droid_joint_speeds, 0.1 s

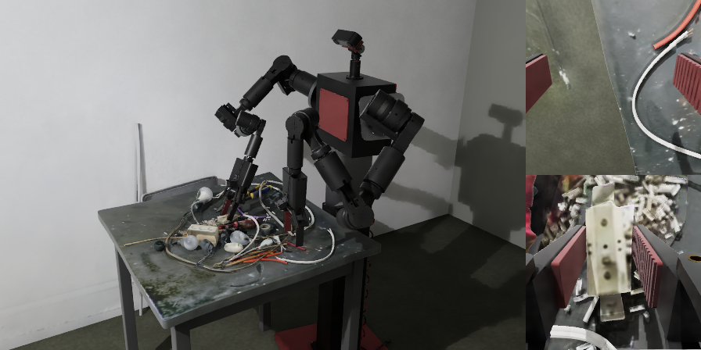R joints -38 87 48 -92 22 95 56, 455 17 38, 44 16 -88, 32 -95 -1, 35. L joints 50 72 -95 -113 -49 142 -49, 372 453 132, -1 -3 -100, -3 -100 3, 86. Camera 939 1739 850, -32 -88 -34, -94 34 0

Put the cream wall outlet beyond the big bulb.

[0.09, 0.01, 0.05, -0.05, 0.06, 0.13, -0.01, 0.67, 0.00, 0.00, 0.00, 0.00, 0.00, 0.00, 0.00, 0.00]
